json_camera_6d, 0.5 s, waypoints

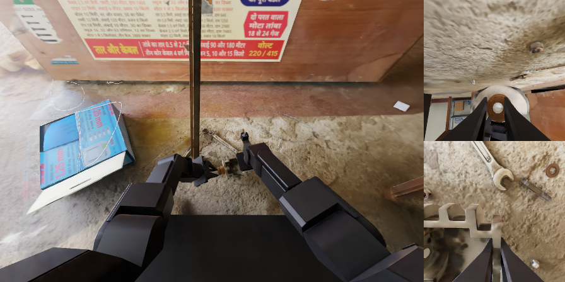R 143 96 775, -3 34 94, 98 -20 10, 8. L 13 129 759, 72 19 66, -18 -88 45, 21. Base. Camera 802, -1 -50 -86
{"right": {"position": [0.143, 0.096, 0.775], "rotation": [-0.219, -0.918, 0.331, 0.975, -0.197, 0.099], "gripper": 0.008}, "left": {"position": [0.013, 0.129, 0.759], "rotation": [-0.669, 0.442, 0.598, -0.177, -0.876, 0.449], "gripper": 0.021}, "base": [0.000, 0.000, 0.000]}

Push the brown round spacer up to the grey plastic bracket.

{"right": {"position": [0.139, 0.102, 0.782], "rotation": [-0.226, -0.918, 0.326, 0.973, -0.200, 0.111], "gripper": 0.000}, "left": {"position": [0.015, 0.120, 0.731], "rotation": [-0.646, 0.439, 0.625, -0.153, -0.876, 0.458], "gripper": 0.028}, "base": [0.000, 0.000, 0.001]}
